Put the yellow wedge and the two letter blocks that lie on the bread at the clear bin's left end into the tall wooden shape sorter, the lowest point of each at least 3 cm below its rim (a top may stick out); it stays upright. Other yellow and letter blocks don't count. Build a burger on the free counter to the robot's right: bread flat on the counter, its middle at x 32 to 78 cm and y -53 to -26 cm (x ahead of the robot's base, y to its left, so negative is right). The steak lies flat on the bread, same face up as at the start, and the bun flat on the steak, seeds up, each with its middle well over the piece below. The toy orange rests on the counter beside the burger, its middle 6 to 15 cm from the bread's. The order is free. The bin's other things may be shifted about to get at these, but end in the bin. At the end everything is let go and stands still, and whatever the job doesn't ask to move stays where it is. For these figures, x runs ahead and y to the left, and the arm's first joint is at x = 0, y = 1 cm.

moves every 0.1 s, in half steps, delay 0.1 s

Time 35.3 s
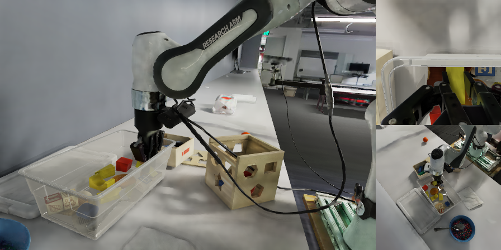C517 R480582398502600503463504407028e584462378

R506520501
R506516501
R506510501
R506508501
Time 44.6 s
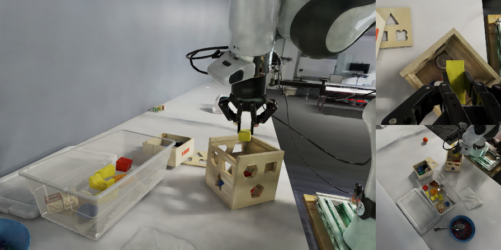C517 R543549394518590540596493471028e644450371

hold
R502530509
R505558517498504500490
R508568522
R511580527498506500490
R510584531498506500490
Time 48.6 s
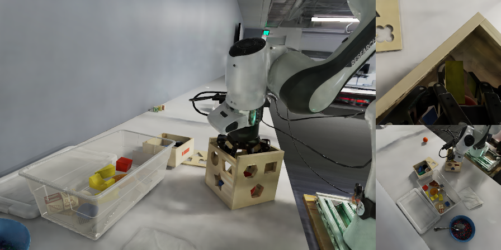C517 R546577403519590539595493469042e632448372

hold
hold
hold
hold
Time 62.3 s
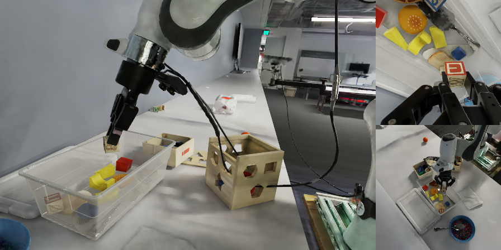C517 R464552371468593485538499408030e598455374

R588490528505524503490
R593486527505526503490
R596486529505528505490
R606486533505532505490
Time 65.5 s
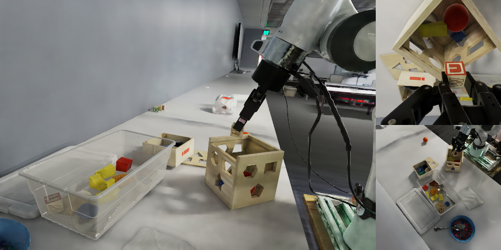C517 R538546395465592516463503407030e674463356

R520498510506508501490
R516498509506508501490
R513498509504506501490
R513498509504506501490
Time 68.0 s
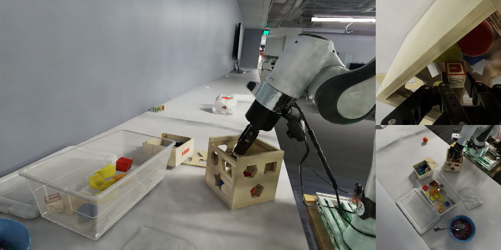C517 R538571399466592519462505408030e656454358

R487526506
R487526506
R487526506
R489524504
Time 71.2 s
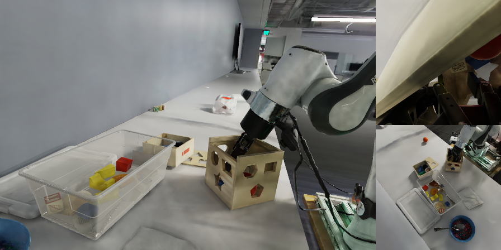C517 R535576400464592519461504408042e646451361

hold
hold
hold
hold
R507452497502500500506
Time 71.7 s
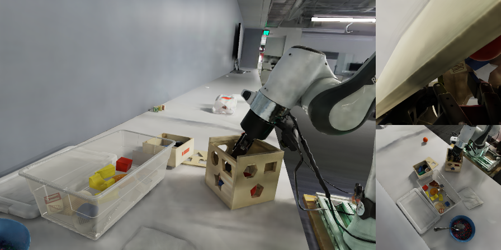C517 R536577399465592518462504408042e647451361

R516406493502500500506
R515364487502498502505
R514336480501496504500
R490362469501488506500
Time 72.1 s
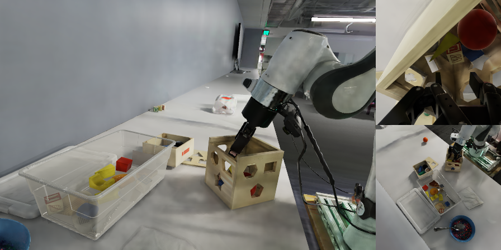C517 R536566399467593519463506407048e657454360

R463400460498482508500
R441438456495478505500
R423478456494476501500
R408504459492474498500
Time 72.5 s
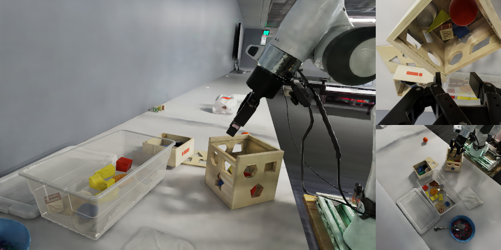C517 R532549395462590518471507405048e669459360

R398520461492472498500
R412524470494478501500
R406526471494478501500
R402524468493478503500
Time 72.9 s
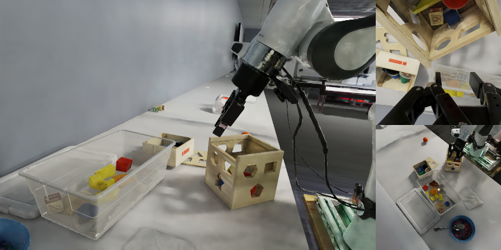C517 R522549390461591513484507402048e659454366

R391524462493474503500
R411520468493480503500
R406524469493480503500
R402524468495478505500
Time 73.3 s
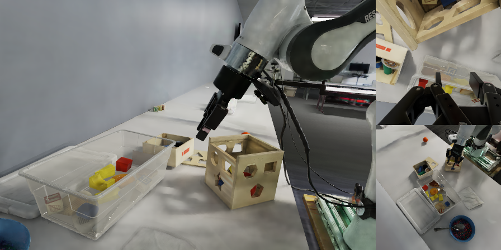C517 R511551387459591507495506400048e646450370

R391524464495476505500
R410520470495482503500
R406522469495480503500
R403522466495478505500
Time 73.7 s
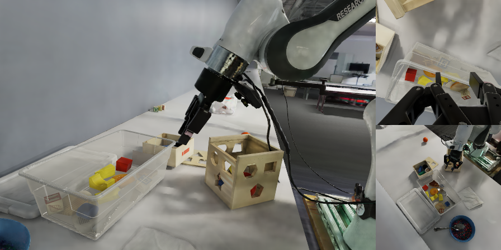C517 R500553383458591502507505400048e634449373

R393524463495474505500
R410522470495482505500
R406524471495480505500
R400524468497478505500
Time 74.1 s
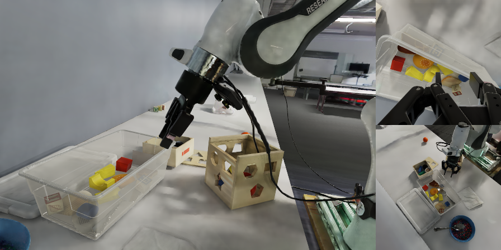C517 R489555379458591496519504402048e622449374

R391524464497476505500
R410522470497482505500
R408524470495482503500
R405526467495480503500
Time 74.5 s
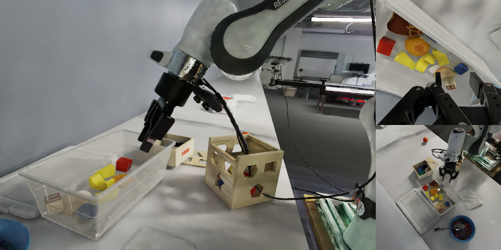C517 R478557376457590490530504405048e611451373

R397524463495476503500
R415522467496482501500
R412530462496480501500
R409534457494480501500
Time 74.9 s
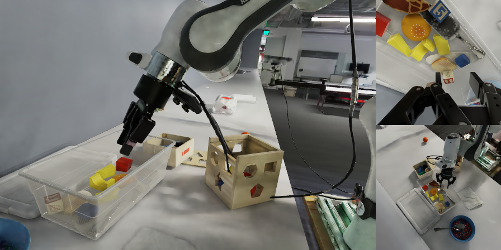C517 R466558373458590486540505409048e600454372

R400538452494478501500
R418534461494484501500
R420548464492486500500
R424556462491488502500
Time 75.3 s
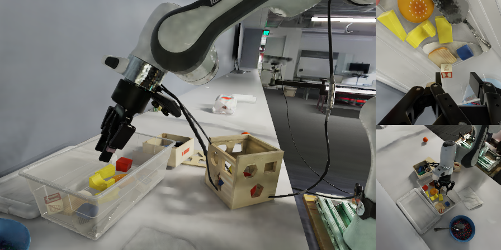C517 R456562369460590482550505414048e590459371

R426558463491490502500
R441548468491494502500
R449546469492496500500
R459542471492498500500
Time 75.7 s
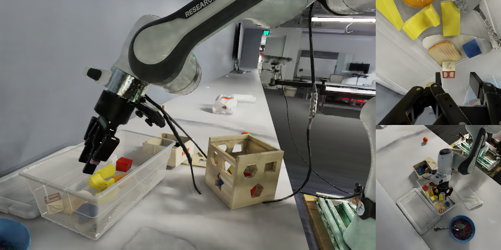C517 R448568366461590480555505416048e582464371

R463538472491498502500
R472530476491500502500
R476528477491500502500
R478526479491502502500
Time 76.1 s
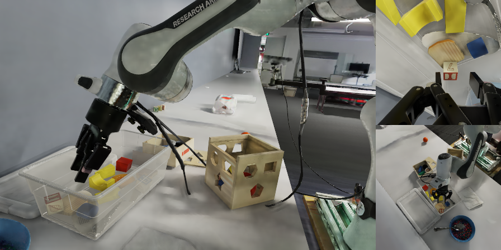C517 R445572365461590479556505418048e577468370

R478526479491502502500
R480524480491502502500
R482524480491502502500
R482526480491504502500
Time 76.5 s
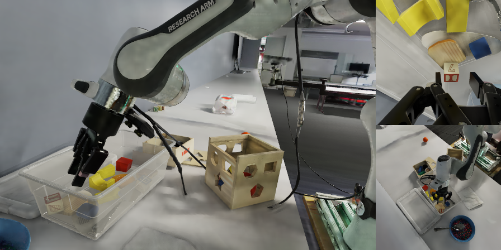C517 R443574364462590479557505418048e575469370

R482526480491504502500
R482522480491504502500
R483518480491504504500
R485514483491504504500
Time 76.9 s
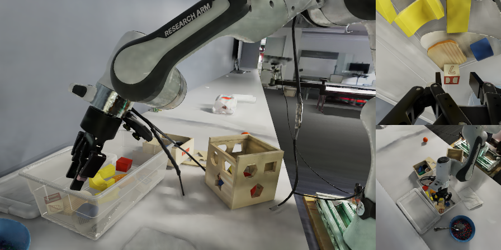C517 R443576363462590478557504418048e574470370

R487512483493504505500
R487510485493504505500
R487510485493504505500
R488510487493502503500
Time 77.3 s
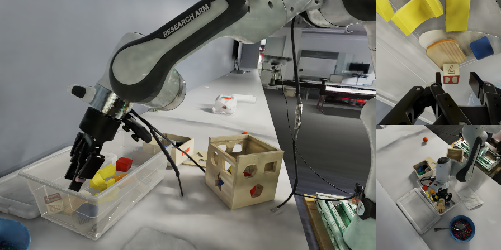C517 R442577362462590477557503418048e574471370

R493508495
R494504499
hold
hold
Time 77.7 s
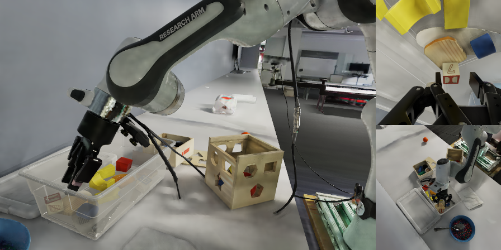C517 R441578361461589476556502417048e572472371

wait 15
R498508500
R490516500
R490516500
R486522497
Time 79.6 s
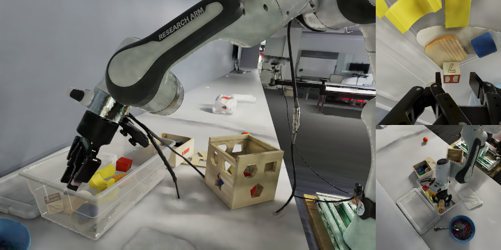C517 R441578361461589475556502417048e572472371

R482524497
R478524496
R479522494
R477522491
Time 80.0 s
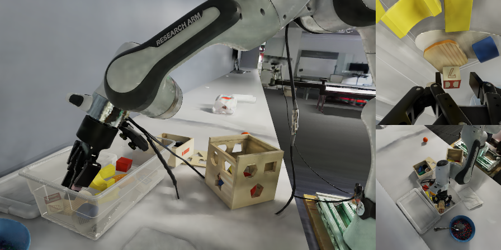C517 R441581361462589475556501417048e571474371

R477520491
R477518491
R479514494
R480508496
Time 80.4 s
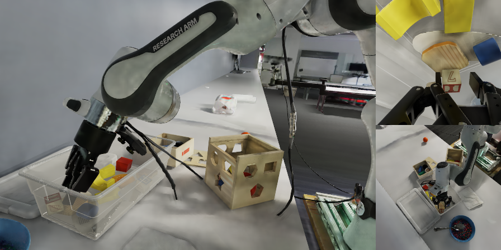C517 R440584360462589475557501418048e569475371

R480506496
R482504498
R482504498
R484504499
